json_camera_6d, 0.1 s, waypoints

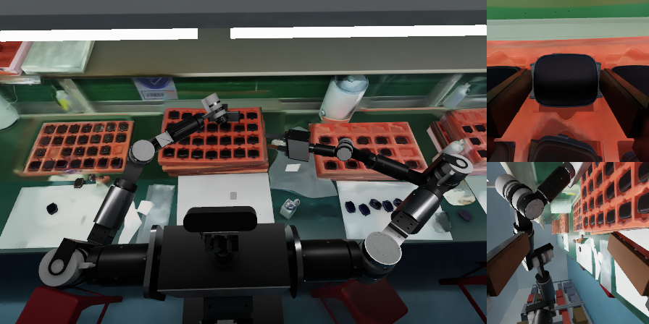R 103 -85 1137, -93 -18 32, 18 53 83, 64. L -88 -240 1416, -1 -24 97, 100 0 1, 52. Camera 1271, 1 -49 -87
{"right": {"position": [0.103, -0.085, 1.137], "rotation": [0.320, -0.828, 0.460, 0.181, 0.531, 0.828], "gripper": 0.064}, "left": {"position": [-0.088, -0.240, 1.416], "rotation": [0.002, -0.970, -0.241, 1.000, -0.001, 0.011], "gripper": 0.052}}

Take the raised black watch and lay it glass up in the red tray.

{"right": {"position": [0.102, -0.085, 1.137], "rotation": [0.321, -0.825, 0.465, 0.182, 0.536, 0.825], "gripper": 0.064}, "left": {"position": [-0.088, -0.239, 1.418], "rotation": [-0.005, -0.972, -0.233, 1.000, -0.009, 0.014], "gripper": 0.041}}
